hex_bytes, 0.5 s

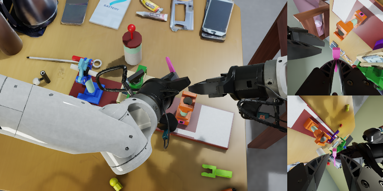R 119 627 305, -81 56 15, -55 -66 -51, 31. L 68 637 332, 42 54 73, -74 67 -6, 11. Camera 834, 0 91 41, 100 0 0

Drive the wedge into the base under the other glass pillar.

8027FD8C381B7ED7D1A828018098007FC8017F8FFF
